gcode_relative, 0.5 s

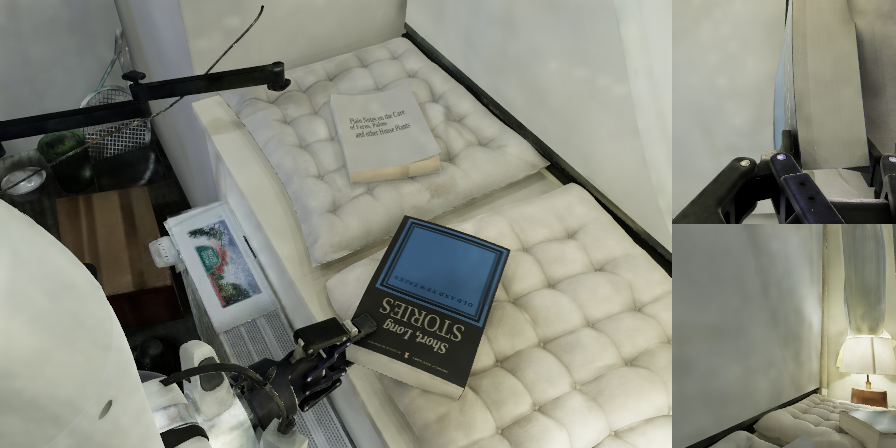R 524 -23 79, 93 34 -12, -11 -4 -99, 45. Camera 385 -372 692, 20 64 -74, 96 -29 0

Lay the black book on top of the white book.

G91 G1 X-0.1 Y0.0 Z0.4 A0.0 B0.0 C0.0 S5.5
